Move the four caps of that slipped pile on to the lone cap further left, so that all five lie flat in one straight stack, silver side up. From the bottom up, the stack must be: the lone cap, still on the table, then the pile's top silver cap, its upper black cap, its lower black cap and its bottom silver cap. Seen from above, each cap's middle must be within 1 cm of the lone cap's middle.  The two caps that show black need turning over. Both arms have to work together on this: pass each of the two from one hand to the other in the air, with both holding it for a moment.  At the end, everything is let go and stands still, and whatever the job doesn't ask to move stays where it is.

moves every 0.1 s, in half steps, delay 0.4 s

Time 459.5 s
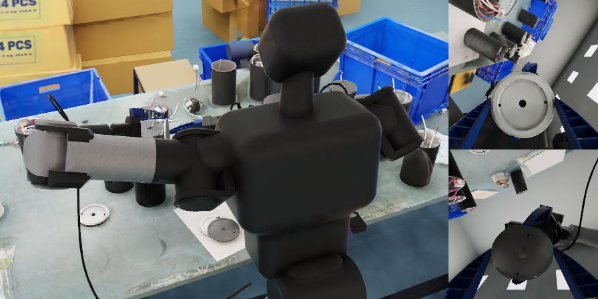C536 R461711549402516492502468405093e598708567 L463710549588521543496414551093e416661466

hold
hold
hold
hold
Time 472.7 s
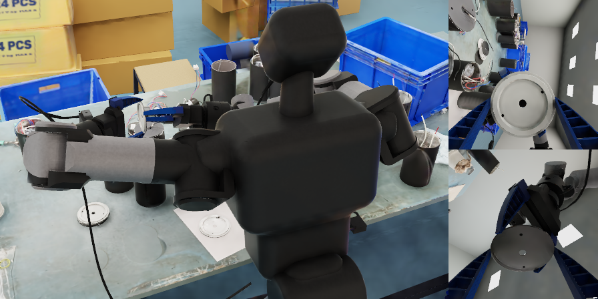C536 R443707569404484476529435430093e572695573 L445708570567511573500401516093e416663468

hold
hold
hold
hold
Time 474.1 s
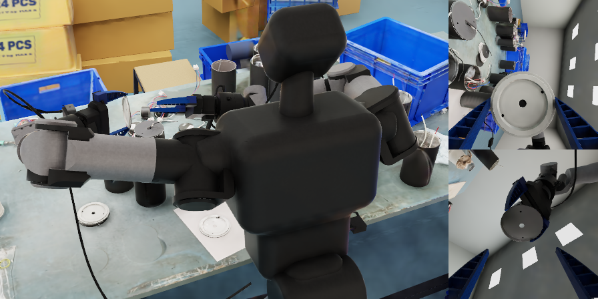C536 R451702573404485477528434430102e581691576 L435702567567512574501401516093e416661467

L494558499497500520490e499508506
L482614499491498539490e496514511
L471658493490502557490e495518515
L459686479487508573490e496520522
L447694466487518583490e495518526
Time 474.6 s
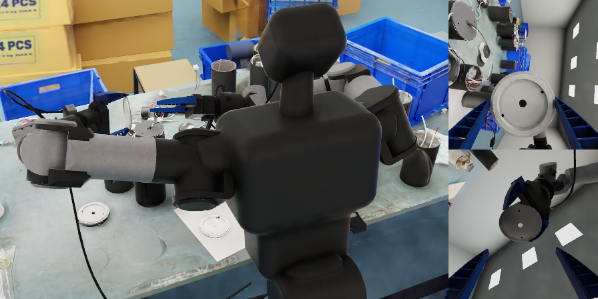C536 R451701573404484476528434430102e581691576 L435704567566515573505401516093e416661467

L433688454488528589490e496518532
L420668449490538592490e498516532
L412638448491544588490e498512532
L412604456492546580490e501508531
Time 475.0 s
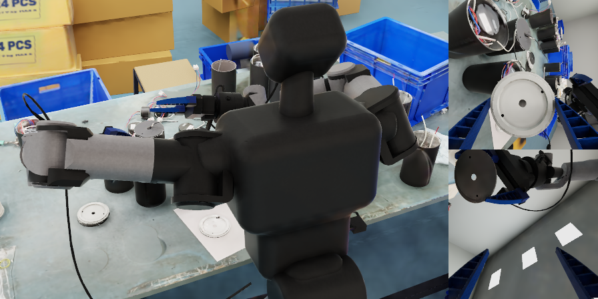C536 R451701573404484476528434430102e581691576 L429734565556544570543412521093e416664470

L418572467494544568490e501504527
L436544481495534552490e500502520
L461522489497520530490e502500513
L489508496498508510490e501500506
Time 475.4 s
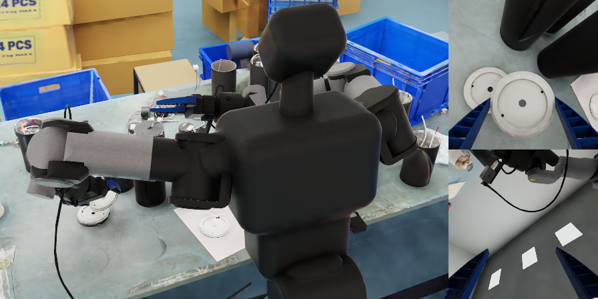C536 R451701573404484476528434430102e581691576 L410772553526581552595469501093e415668477

L496502497
hold
hold
hold
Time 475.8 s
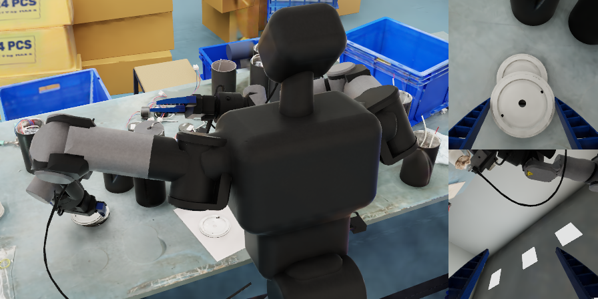C536 R451701573404484476528434430102e581691576 L399780549510588546598499481093e415668480

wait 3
L502504513
L504506523
L507506530
L502504521
L503506519e500518502
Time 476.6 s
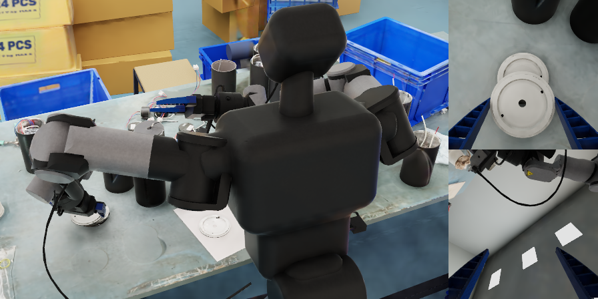C536 R451701573404484476528434430102e581691576 L399780550509589546598500481093e415668481

L504512521e500522502
L507510519
L505514515
L504520513
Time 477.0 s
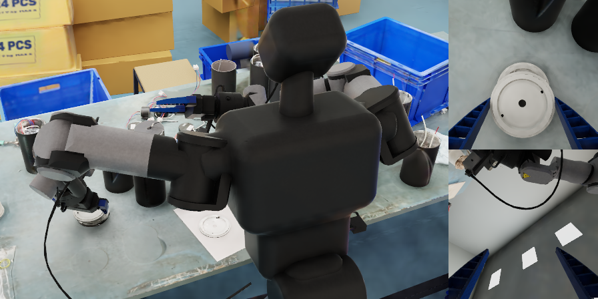C536 R451701573404484476528434430102e581691576 L399781554509589546598500481093e416670484

L507518507
L501512504
L498506502e499514492
L502504500e498512489
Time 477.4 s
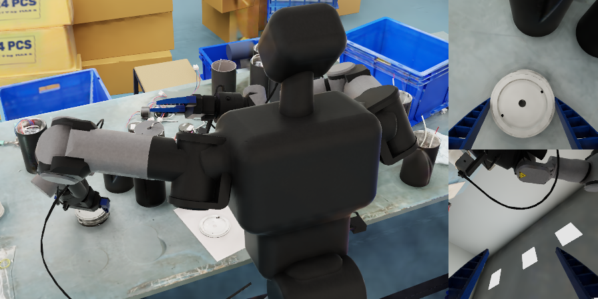C536 R451701573404484476528434430102e581691576 L400784558509589546598500481093e416674486

L502502498502500500514
L500502498502500500510
L500502498500500500507
hold
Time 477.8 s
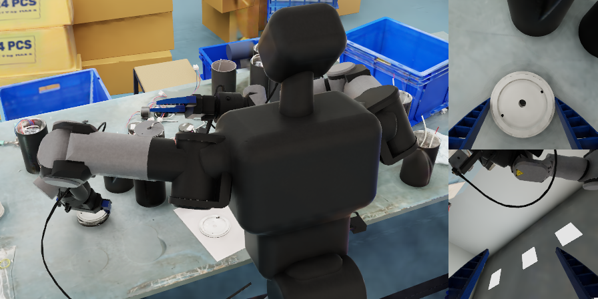C536 R451701573404484476528434430102e581691576 L400786559509589546598500481093e416676486

hold
hold
hold
hold
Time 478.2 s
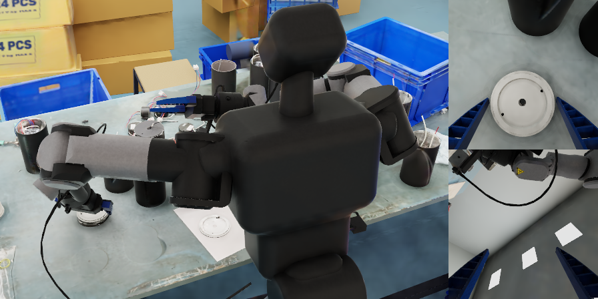C536 R451701573404484476528434430102e581691576 L400786559508588546598501481101e416677485

R502490502 L500482500
R506480503 L500464500
R509470506 L509450494503510496500
R509464508 L524448482501520494500
R512454510 L531444461503522494500
R514446513 L538440446505524495500
R514442513 L542442436503520496500
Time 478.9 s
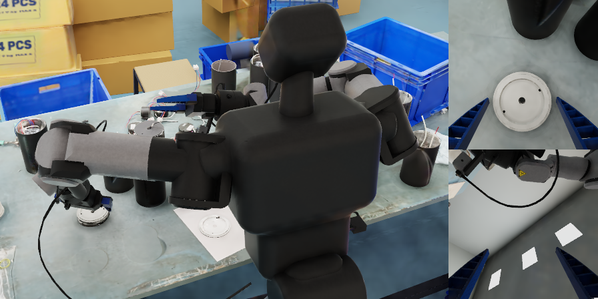C536 R452699573404485476528434430102e582689576 L401782558510588546598500479101e415673483

R514442511 L547444439504518499500
R514444511 L553444451506516501500
R514444511 L556444457504514503500
R512452510 L551448475504512503500
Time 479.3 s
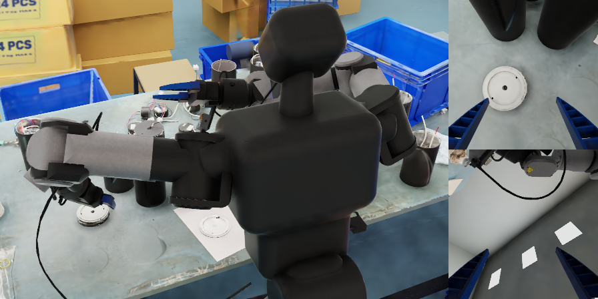C536 R454690575404485476528434430102e585683578 L409770549521587545593497463101e415665473

R511460508 L545454488506508503500
R508478503 L525474496
R504492501 L506490501
L497496504
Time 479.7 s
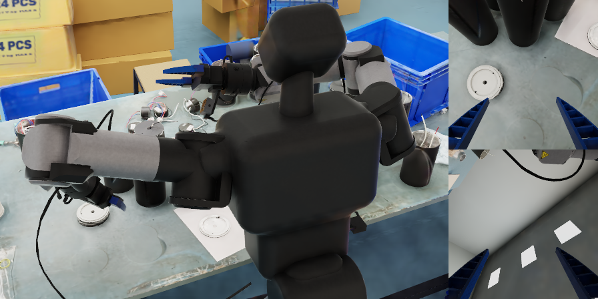C536 R457680577404485476528434430102e589676579 L420759538526586544588499452101e418655462

L497496504
L499498504
hold
hold
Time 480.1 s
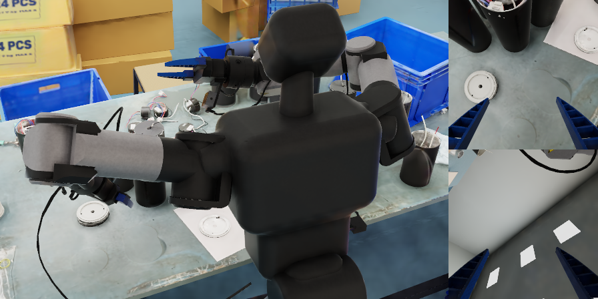C536 R458676578404485476528434430102e590674579 L424755537526586545586500449101e420652458

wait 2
L508504503498504500500e497504506
L535520510496512499500e490516523
L572542519494526497500e482532544
L604558522493538495500e476546565
L626566524491546494500e479556584
L642566523492552499500e485562597
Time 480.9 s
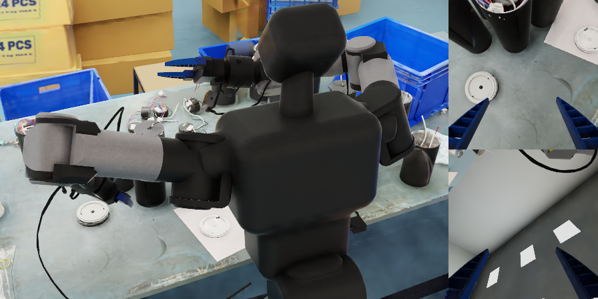C536 R458676578404485476528435430102e590673579 L426756538527586544585500448101e420653459

L649562520494556501500e496562605
L652556515498556500500e507562607
L642548511502554502500e518556603
L630538503504550503500e526548594
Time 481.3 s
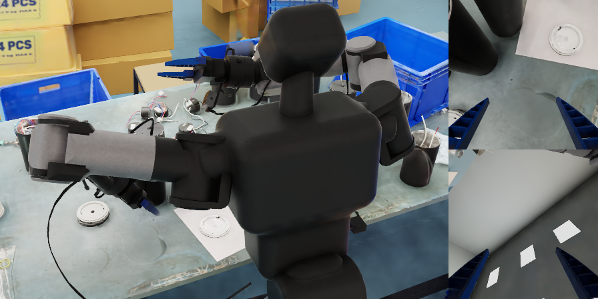C536 R458676578404485476528435430102e590673579 L447768543539587530567496426101e416663473

L612528500506542503500e529538578
L582520496504532503500e526528559
L550512495502520500500e518516536
L517506497500506500500e508506514
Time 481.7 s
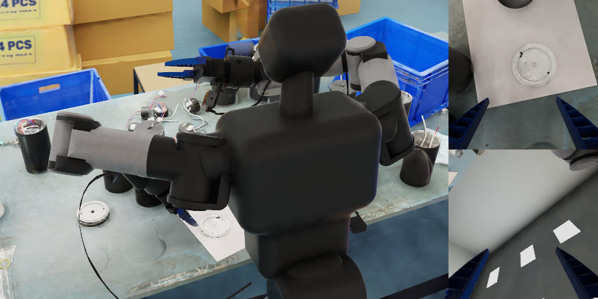C536 R458676578404484476528435430102e590673579 L477778547546588513534497406101e418675494

L500504498
hold
hold
hold
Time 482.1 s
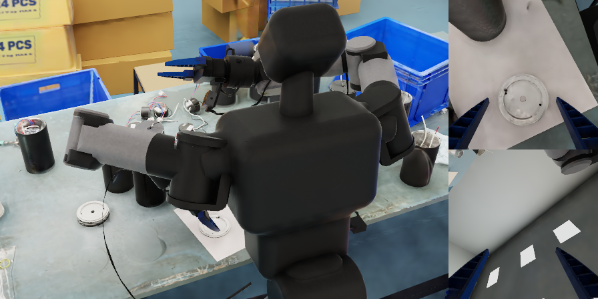C536 R458676578404484476528435430102e590673579 L492782547547588507515500401101e422680505

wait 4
L502512498
L502524500
L502530498500502502500
L502530498
L502522498
L500514498
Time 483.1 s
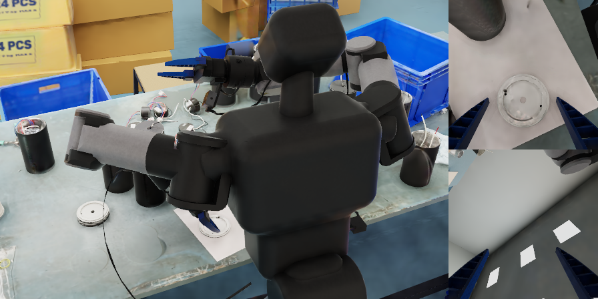C536 R458676578404484476528435430102e590673579 L492783547547588507515500401101e423681506

L500510500e499516492
L500508500e497514491
hold
L500502500500500500481
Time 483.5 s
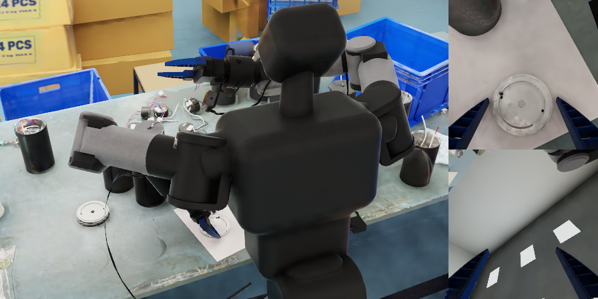C536 R458676578404484476528434430102e590673579 L492789547546589506514500401101e424684507

L500502500500500500481
L500502498500500500490
L500502498500500500490
L498502498500500500490
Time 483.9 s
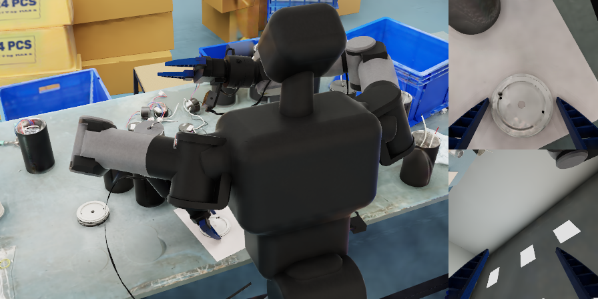C536 R458676578404484476528434430102e590673579 L492789547546588506514500401097e424686506

L498484498
L500466498
L489466502494492497490
L479474506489482494490
L454466498489476494490
L439454487489474492490
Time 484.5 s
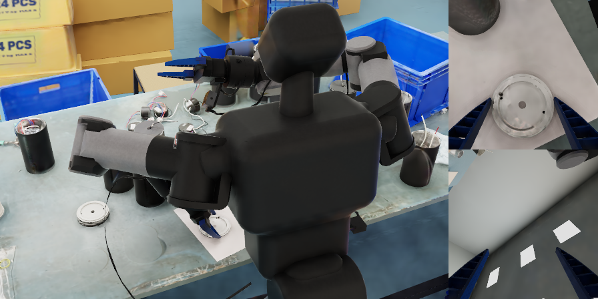C536 R458676578404484476528434430102e590673579 L492788546546588506514500401093e423685505

L426446483494476491490
L422442484497480491490
L419440490501484494490
L420438494503488494490
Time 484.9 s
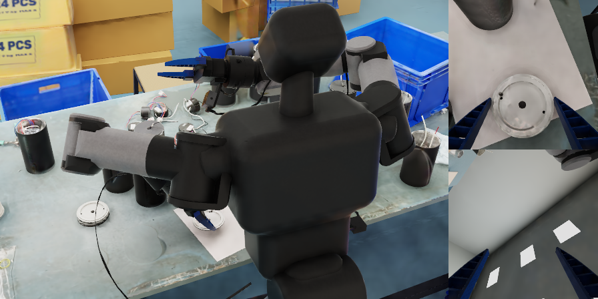C536 R458676578404484476528434430102e590673579 L486781545550587506527491404093e420680500

L429446500505490497490
L439454501505490497490
L467474500
L487494502
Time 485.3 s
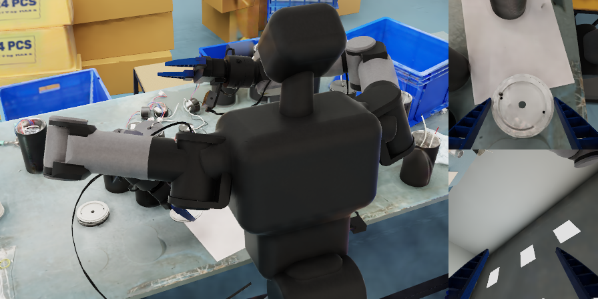C536 R458676578404484476528434430102e590673579 L471769542554584511537488408093e416671485

hold
hold
hold
L478506512500488502490e500502498
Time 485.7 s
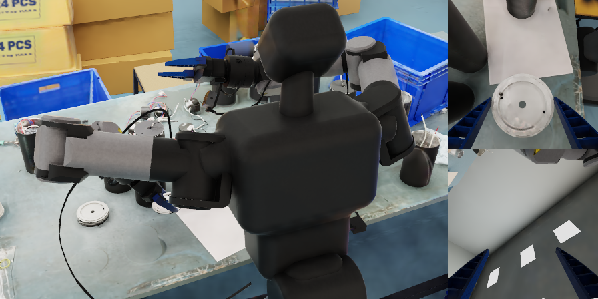C536 R458676578404484476528434430102e590673579 L461762542555582516542489410093e415666478

L418530538497458506490e499508496
L340556557494422511490e497514491
L279568546495400517490e499520486
L256564516497400520490e499520484
L277546487499416518490e499516486
L351526480502446513490e500510490
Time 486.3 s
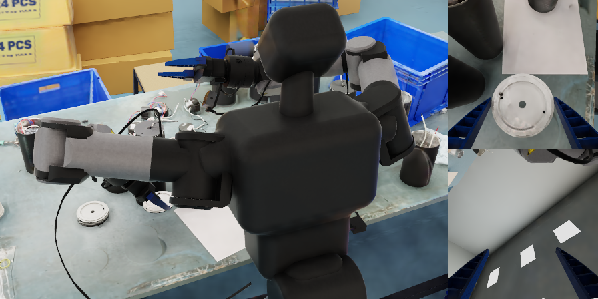C536 R458676578404484476528434430102e590673579 L448766548548584526561489422093e415667477

L443510490501480506490e501506496
L490502498
L502500502
hold
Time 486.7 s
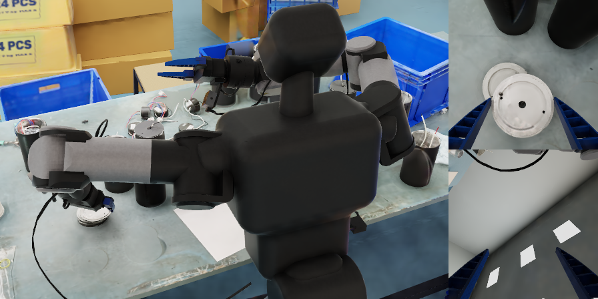C536 R458676578404484476528434430102e590673579 L403777551513588545597499476093e415671474

hold
L504502511
L506504523
L505504529
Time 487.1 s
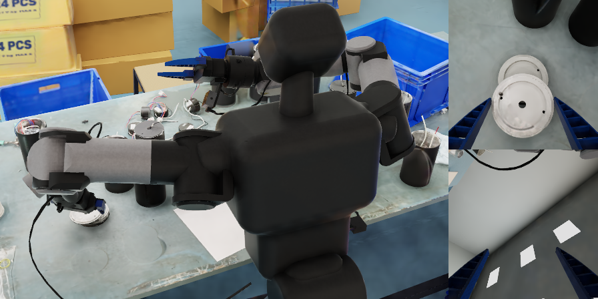C536 R458676578404484476528434430102e590673579 L399778550509588546598500481093e415672474

L502504521
L503508519
L502512521500500498490
L503510517
L501512514
